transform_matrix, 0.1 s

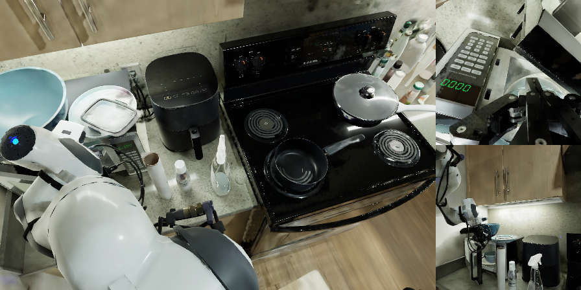R 665 178 270, 34 -10 -93, -7 99 -13, 0. Camera 146 -1 1007, 48 -23 -84, -43 -90 0
matrix: -0.938 -0.065 0.341 0.665 -0.106 0.989 -0.102 0.178 -0.330 -0.131 -0.935 0.270; gripper: 0.000

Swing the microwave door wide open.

matrix: -0.913 -0.221 0.342 0.649 -0.263 0.962 -0.079 0.201 -0.311 -0.162 -0.937 0.256
